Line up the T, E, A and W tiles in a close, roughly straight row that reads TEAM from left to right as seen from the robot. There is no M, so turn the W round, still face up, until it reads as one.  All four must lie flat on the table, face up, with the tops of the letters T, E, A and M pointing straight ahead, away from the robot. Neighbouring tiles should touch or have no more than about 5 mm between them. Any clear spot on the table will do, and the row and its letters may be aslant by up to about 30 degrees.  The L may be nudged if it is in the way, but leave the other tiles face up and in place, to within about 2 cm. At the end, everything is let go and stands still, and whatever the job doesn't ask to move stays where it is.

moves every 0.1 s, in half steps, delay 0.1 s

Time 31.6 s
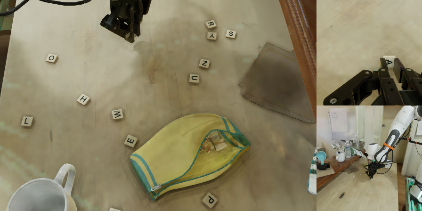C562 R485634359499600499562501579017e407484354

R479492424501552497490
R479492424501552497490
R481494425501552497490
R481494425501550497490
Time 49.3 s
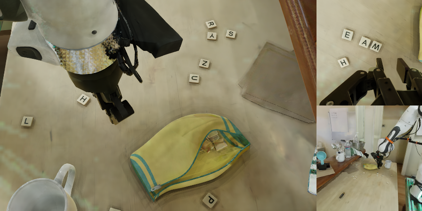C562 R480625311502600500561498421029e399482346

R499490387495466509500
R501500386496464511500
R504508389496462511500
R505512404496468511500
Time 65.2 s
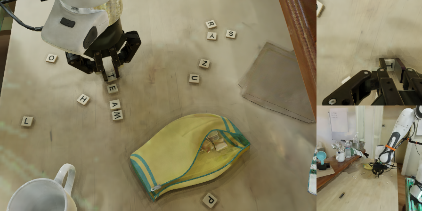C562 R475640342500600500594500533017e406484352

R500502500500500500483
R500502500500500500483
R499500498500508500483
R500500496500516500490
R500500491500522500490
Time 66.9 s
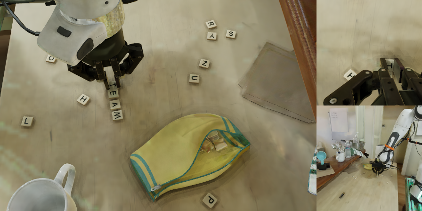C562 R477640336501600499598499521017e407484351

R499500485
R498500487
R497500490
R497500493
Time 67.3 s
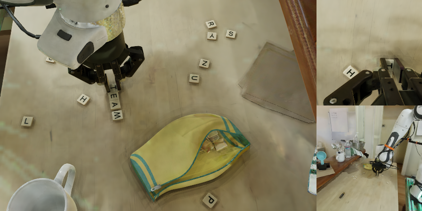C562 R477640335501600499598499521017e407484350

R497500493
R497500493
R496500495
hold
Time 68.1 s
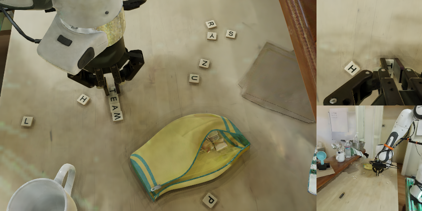C562 R477640334500600500598500521017e408484350

R499500507
R500500504
hold
hold
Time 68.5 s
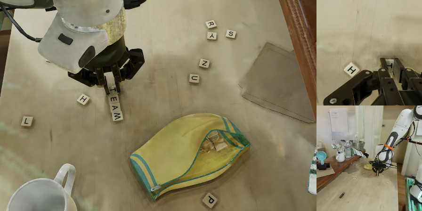C562 R477640334500600500598500522017e408484350

hold
hold
R498500501500500500518
R498500501500500500518
R498500501500500500517
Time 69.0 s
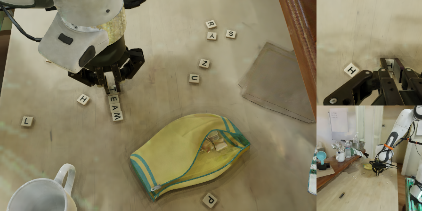C562 R476640334499600500598501522025e408484350

R500498500499502498509
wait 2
R502482499
R502468499
R502434499
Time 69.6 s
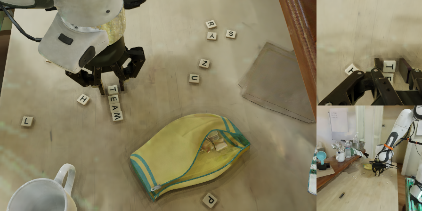C562 R477640334499600500598501521035e406484350

R499404498
R499380498499500498530
R496366497499500498530
R494376496497500499526
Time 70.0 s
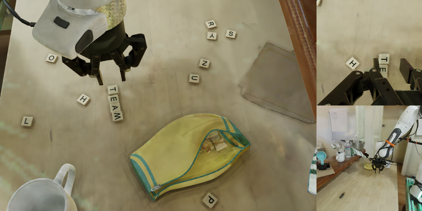C562 R477628335499600502598500521047e396481350

R492392493497500499517
R491430491496500500508
R491460486
R492482484494500501500
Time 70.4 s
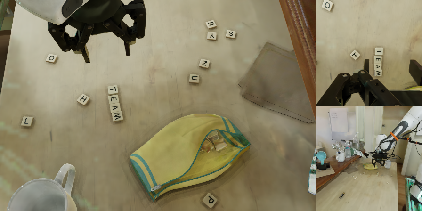C562 R477615336500600503598499521065e385479350

R492492484494500501500
R492496484494500501500
R492496484494500501500
R494494487
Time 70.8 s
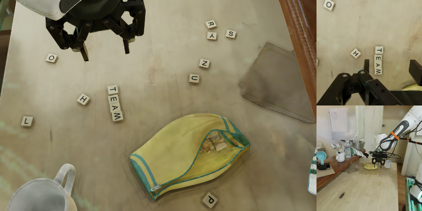C562 R477615335500600501598500521065e384478350

R496494491
R496494495
R497496499
hold
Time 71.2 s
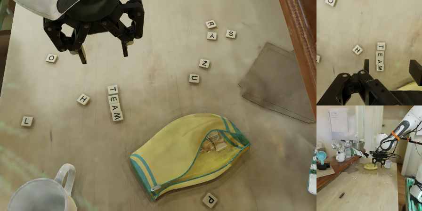C562 R477614334500600500598500521065e383478350

hold
hold
hold
hold
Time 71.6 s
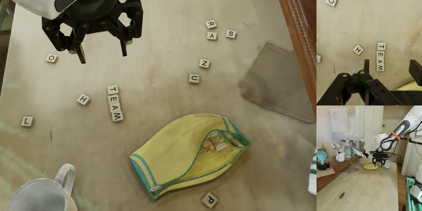C562 R476614334500600500598500521065e382478350

hold
hold
hold
hold
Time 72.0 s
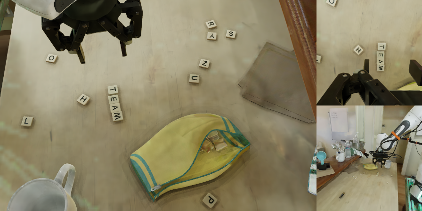C562 R476614334500600500598500521065e382478350

hold
hold
hold
hold
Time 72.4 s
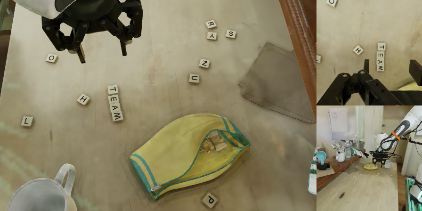C562 R476614334500600500598500521065e382478350

hold
hold
hold
hold
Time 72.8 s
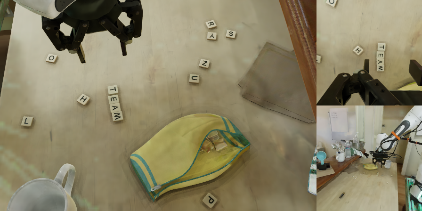C562 R476614334500600500598500521065e382478350

done
